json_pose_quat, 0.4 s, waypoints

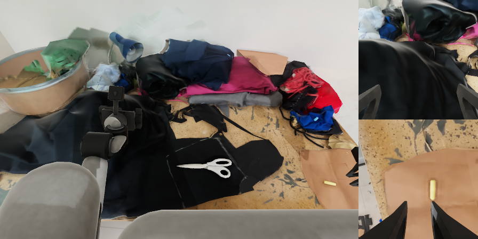R 316 -490 99, 10 38 -92, 96 -27 -1, 27. L 536 249 192, 92 -2 -40, -5 -100 -6, 89. Base. Camera 67 59 633, 69 0 -72, 0 -100 0
{"right": {"position": [0.316, -0.490, 0.099], "rotation": [0.123, -0.781, -0.591, -0.157], "gripper": 0.027}, "left": {"position": [0.536, 0.249, 0.192], "rotation": [0.011, -0.835, 0.040, -0.548], "gripper": 0.089}, "base": [0.000, 0.000, 0.000]}

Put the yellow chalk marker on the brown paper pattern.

{"right": {"position": [0.315, -0.490, 0.098], "rotation": [0.124, -0.783, -0.589, -0.158], "gripper": 0.030}, "left": {"position": [0.536, 0.249, 0.191]}}
